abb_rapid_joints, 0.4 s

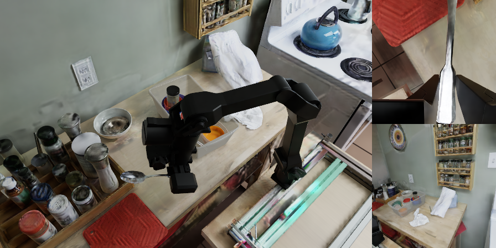R joints 62 100 89 -66 0 0, 177 328 158, 11 21 -97, 88 -48 0, 12. Camera -147 556 815, 50 -43 -75, -64 -77 0
MoveAbsJ [61.5,99.6,89.1,-65.5,-0.2,0.2], vmax, fine, tool0;
g_MoveTo 12.4;

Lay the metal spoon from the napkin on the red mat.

MoveAbsJ [69.1,126.6,114.9,-67.6,0.5,-0.6], vmax, fine, tool0;
g_MoveTo 0.0;
